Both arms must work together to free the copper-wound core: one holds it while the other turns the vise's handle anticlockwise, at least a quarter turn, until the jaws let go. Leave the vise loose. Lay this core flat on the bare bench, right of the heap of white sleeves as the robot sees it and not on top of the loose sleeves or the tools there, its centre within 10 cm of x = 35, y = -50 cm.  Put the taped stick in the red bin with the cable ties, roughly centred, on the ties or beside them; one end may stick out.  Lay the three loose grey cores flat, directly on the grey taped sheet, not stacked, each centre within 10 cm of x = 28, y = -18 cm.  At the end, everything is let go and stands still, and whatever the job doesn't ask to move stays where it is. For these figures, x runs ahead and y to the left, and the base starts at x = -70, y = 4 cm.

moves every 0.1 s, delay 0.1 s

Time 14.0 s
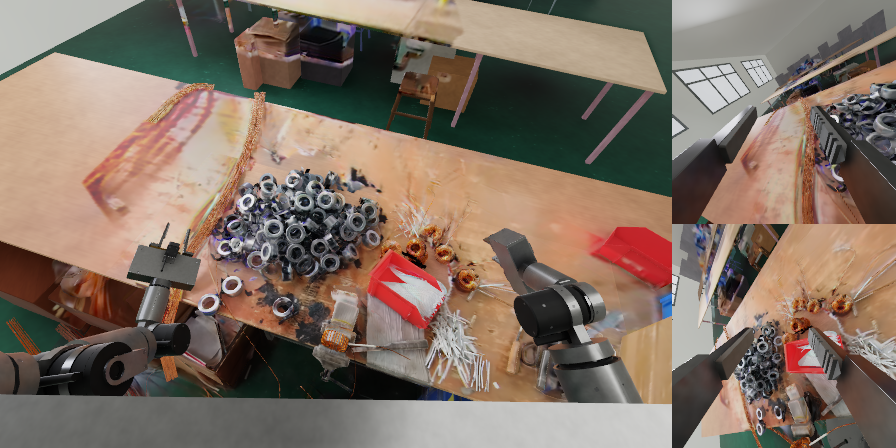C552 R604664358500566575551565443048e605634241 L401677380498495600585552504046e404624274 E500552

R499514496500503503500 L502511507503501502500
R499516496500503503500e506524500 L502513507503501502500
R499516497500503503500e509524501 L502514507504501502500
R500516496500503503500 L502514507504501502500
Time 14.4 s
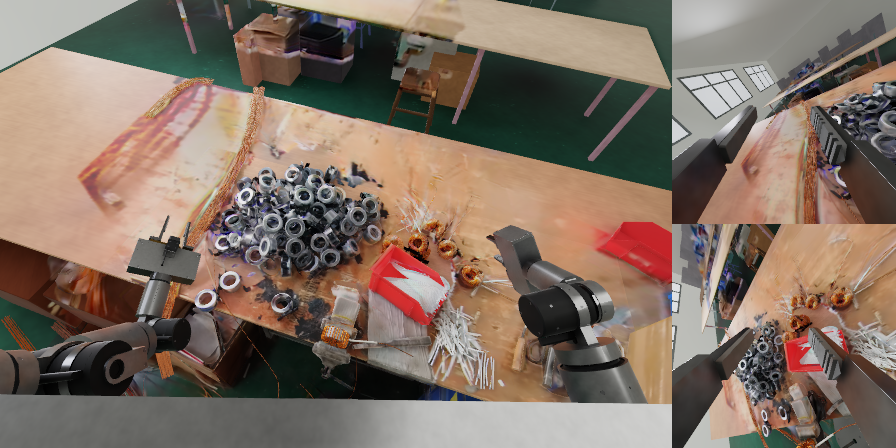C552 R604661356501565576544567441048e604635240 L403672384501490599584554505046e403625276 E500552

R499516496500503503500 L502514507504500502500
R499516497500503504500 L502514507504500503500
R499515497500503504500 L502514508504501503500
R499511497e507520503 L501510505503501501500
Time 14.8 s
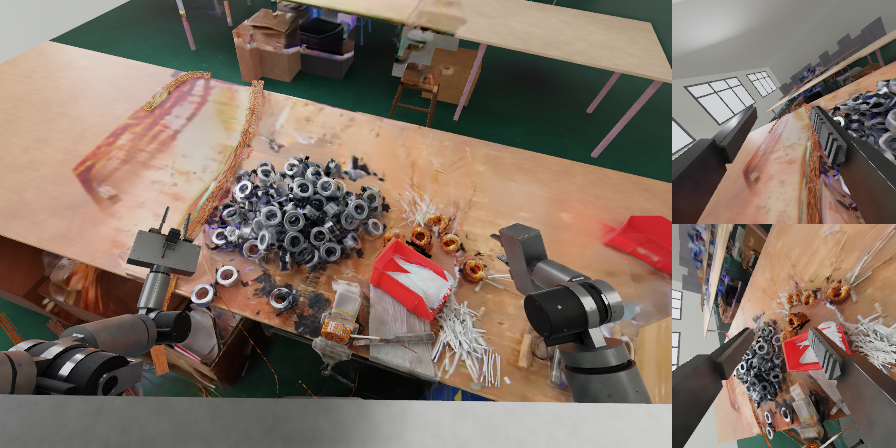C553 R601663356500566576539570440048e604641242 L401673385501485599581558508046e401630276 E500552

R499512497500502502500e509520503 L502510505503501501500
R500514497500502503500 L502512507503500502500
R499515497500503503500 L502513507504500503500
R498516497500503503500 L502513507504501503500
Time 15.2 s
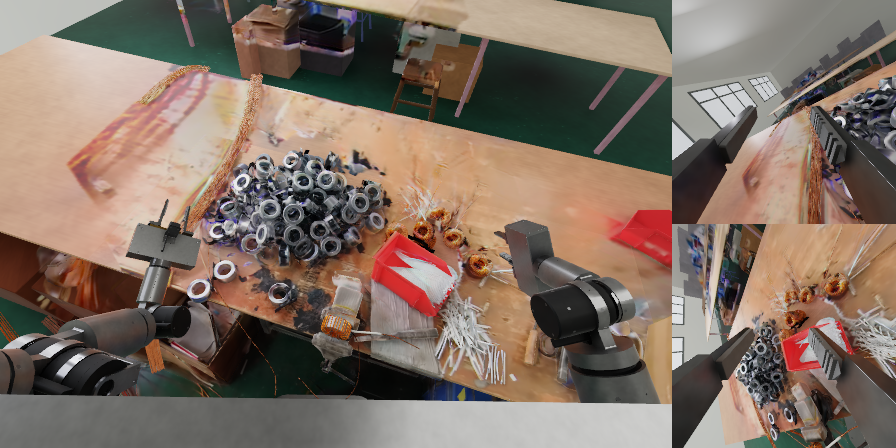C553 R604655355499566575534571438048e609637242 L404665387501481598580560511046e403625277 E500552

R499516497500503504500 L502514507504501502500
R499515496500503504500e505524503 L501514507504500502500
R499515496500503503500e507524503 L501514508504500502500
R500516497500503503500 L502513508505501502500
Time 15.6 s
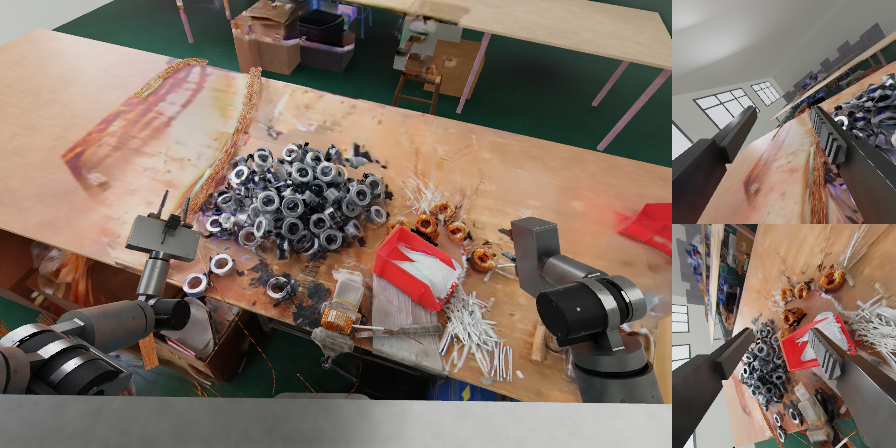C553 R603648353500566576527573437048e608635244 L405657391503477597578562512046e401622281 E500552

R499512498 L501510505504501502500
R498510498500501502500 L501510505504500502500
R499512498500502503500 L501511505503500502500
R499512498500502503500 L502510505503501501500
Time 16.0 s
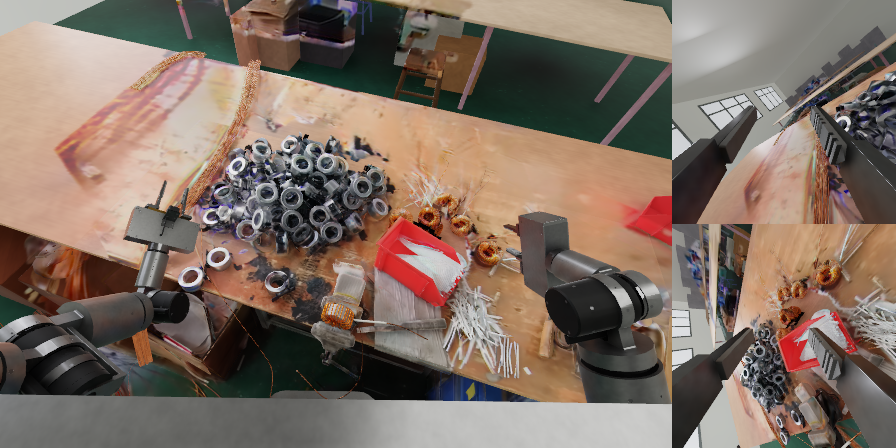C553 R608644352501565576522574436048e611635246 L411652395506472596576563514046e403622285 E500552

R499510498500502502500e507518506 L502509505502501501500
R499510498500502502500e508516505 L501509504502500502500
R500509498 L501507504
R500508498500501501500 L501507503502501501500e495511506
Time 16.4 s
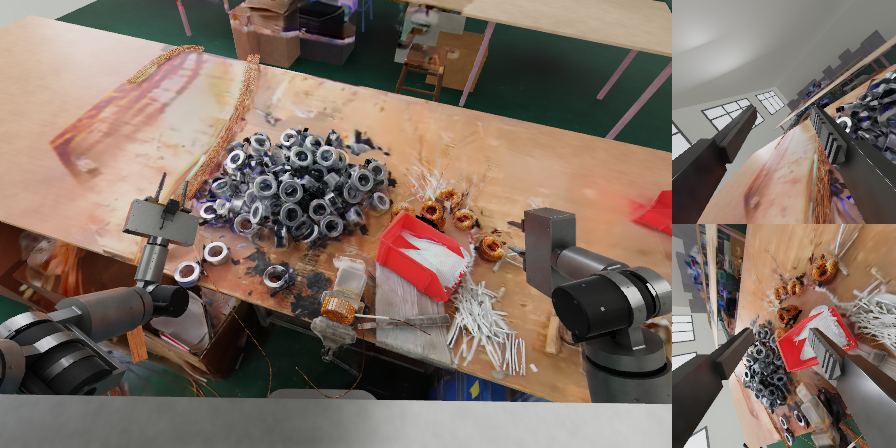C553 R603640351501565576518574436048e607634248 L407647396507469595575565516046e398620285 E500552

R500507498500502502500 L501506503e494510505
R500507499 L498507503501499501500
R499505499500501501500 L500505502
R499505499 L501504502501500501500
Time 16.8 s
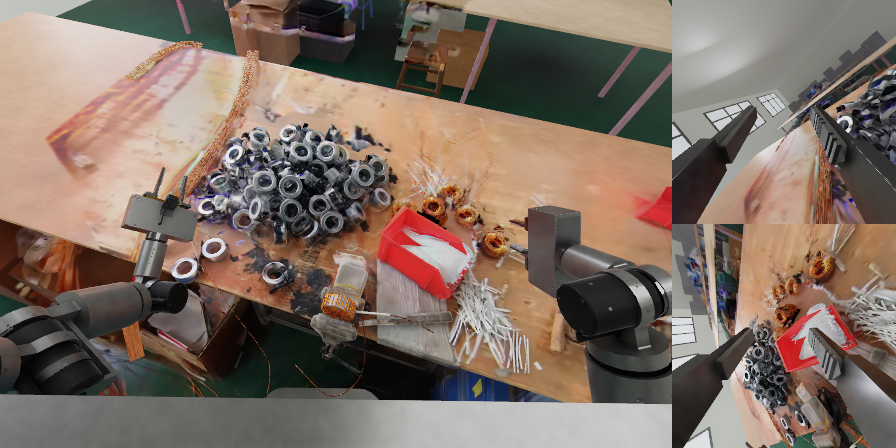C553 R605633352500566576516575435048e611630251 L409640398507467594573566517045e400615287 E500552

R500504499500501501500e507509506 L501503503e497510501
R500505499e508506502 L501504502501501500500
R500504499500501501500 L500504501
R499503499 L500503501501500501500
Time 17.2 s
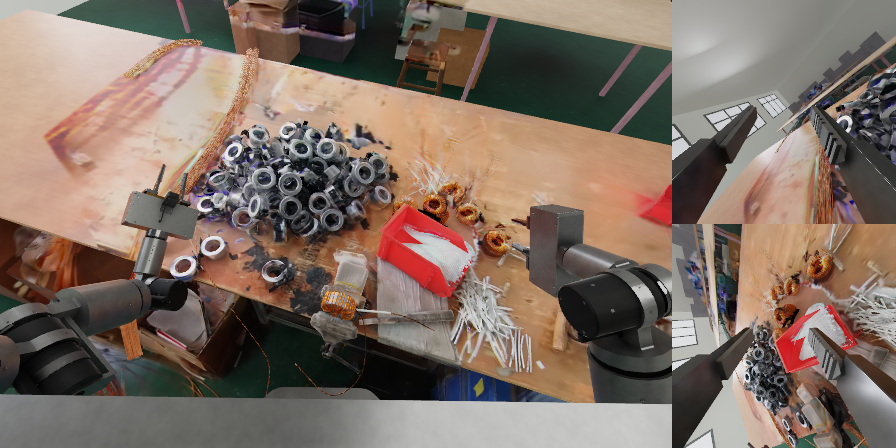C553 R601638347501566575514575435048e607636247 L405645395508466594573566517045e395621284 E500552

R500504500 L501503502
R500503500 L501502502
R500503499 L500503501501500500500
R500503499500501501500 L500502501
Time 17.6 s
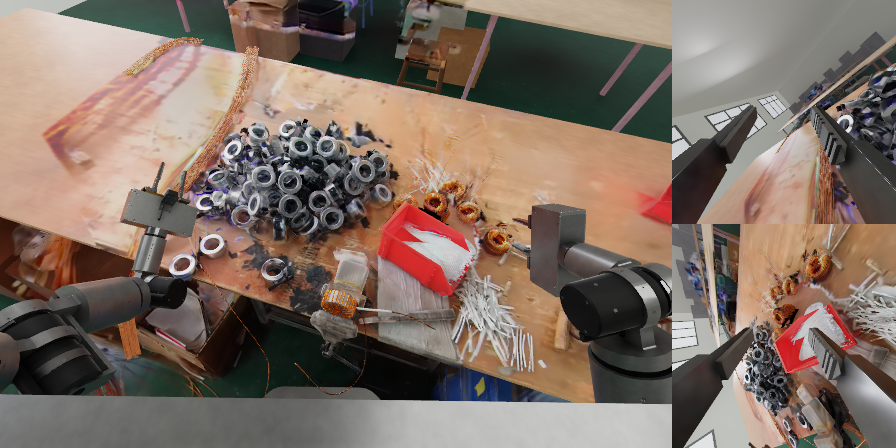C553 R600632348501566576513575435048e606631249 L404639397509465593573566518045e395615287 E500552

R499504500 L500503501501500501500
R499502500e505505504 L500503501
R500503500e506506504 L501503501
R501503499500500501500 L501502502
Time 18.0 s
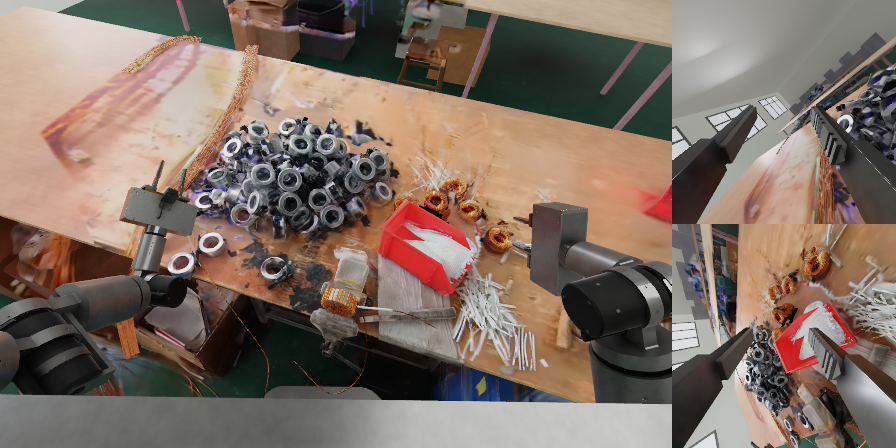C553 R601636349501565576512575435048e607636251 L405643398509465593572567518045e396620288 E500552

R500503499e500506504 L500502502502500500500
R499504499500501501500 L500503501
L500502501
hold
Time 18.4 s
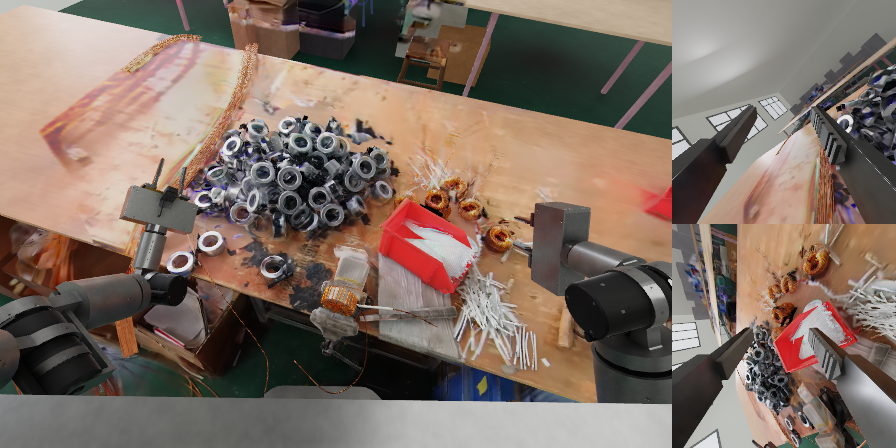C552 R600632349500566575510575435048e607632252 L406638400509464593572566518045e395616289 E500552

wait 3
R494504502499499501500e500500503 L500500500500500500500
R477515504495496502500e500498509
R457529505489492504500e501496516
R443542503484490505500e501494521
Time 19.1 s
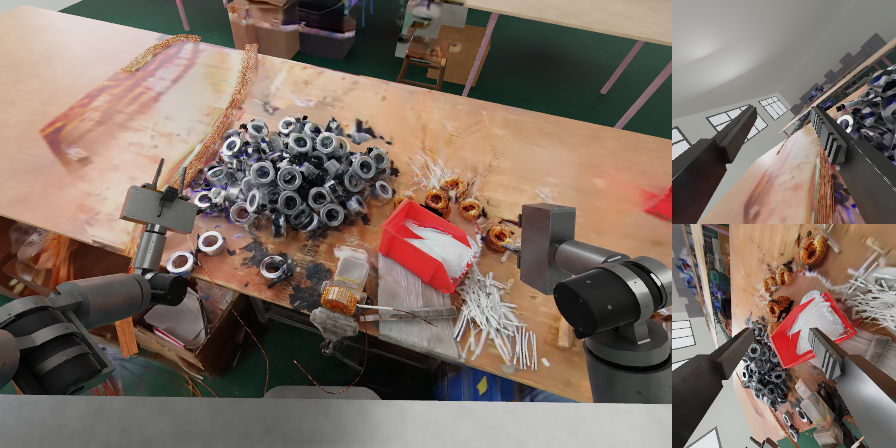C552 R590639350494572569511570429048e607631255 L406638400509464593572567519045e395616289 E500552

R439552495480490505500e500492524
R442559485476492504500e500490526
R452561477474495502500e500488528
R467558472473499500500e500487527
